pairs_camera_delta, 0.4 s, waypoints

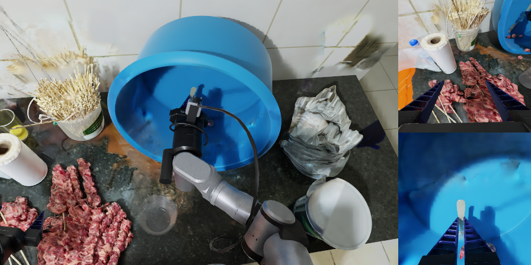R -25 -118 931, 4 -84 54, 97 16 17, 12. L -451 199 701, 0 -46 89, 98 15 8, 103. Camera 959, 12 -45 -89

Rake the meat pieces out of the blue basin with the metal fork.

R: position x=+2 y=-2 z=+0 rotation rx=+0.0 ry=+0.1 rz=-0.1 grip=-12
